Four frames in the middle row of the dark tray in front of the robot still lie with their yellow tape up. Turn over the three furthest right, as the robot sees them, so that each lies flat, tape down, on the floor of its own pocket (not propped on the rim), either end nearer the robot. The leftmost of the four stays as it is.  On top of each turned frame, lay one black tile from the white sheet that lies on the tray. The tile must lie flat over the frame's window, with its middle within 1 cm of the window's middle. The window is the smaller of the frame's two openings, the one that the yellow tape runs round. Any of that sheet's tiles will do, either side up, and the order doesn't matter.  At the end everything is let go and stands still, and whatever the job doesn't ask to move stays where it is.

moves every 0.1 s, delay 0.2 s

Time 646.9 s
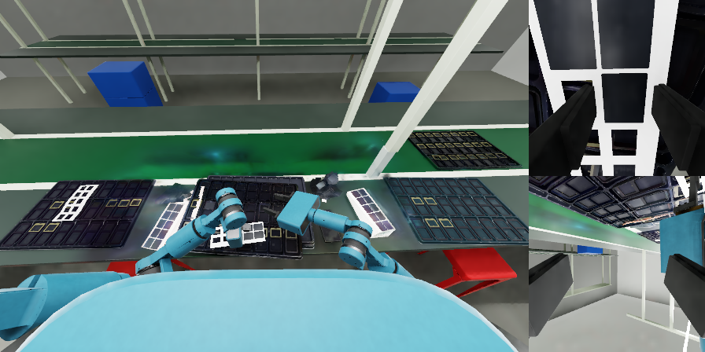C549 R503643342424538553443499418067e607650254 L470682326500600504511504401040e417641284 E500548

L500500500500500500493
hold
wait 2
L500494501500500500506
L500488500
L500485500
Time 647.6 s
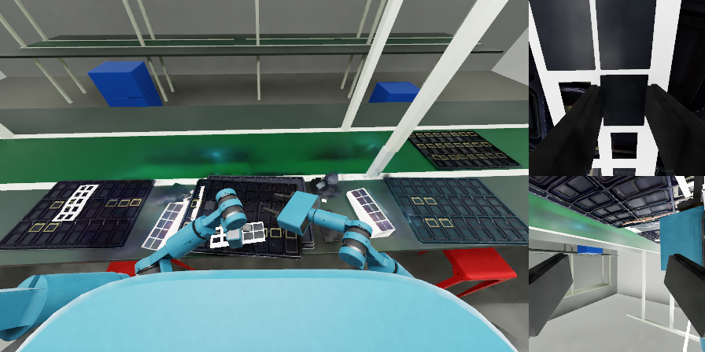C549 R503643342424538553443499418067e607650254 L470683325500600504511504401030e417641284 E500548

L500486500
L501486501
L501486501
L501491500
L501497500
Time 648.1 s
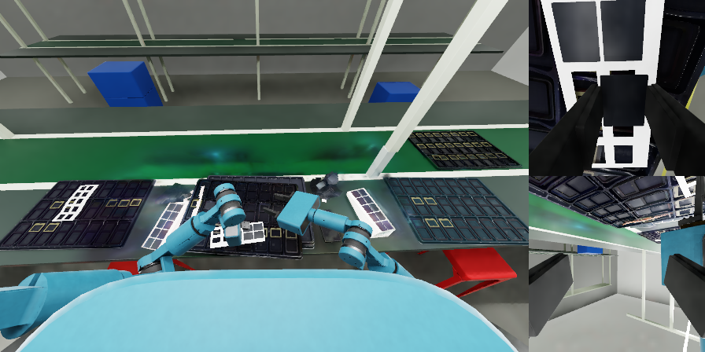C549 R503643342424538553443499418067e607650254 L469676325499600504511504401030e418640285 E500548

hold
hold
L500501505500501500500e498498504
L502503519500505501500e496491515
L502505535500508502500e494481528
L499506548499509502500e492472537
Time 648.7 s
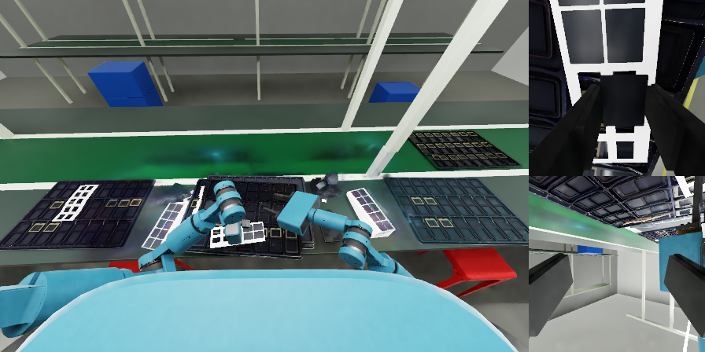C549 R503643342424538553443499418067e607650254 L470675326500600504510504401030e419639286 E500548

L495504556498509501500e491466541
L492500558498506500500e491462540
L490497554499504499500e492463535
L489494544e493469527
L492495528500501499500e496480516
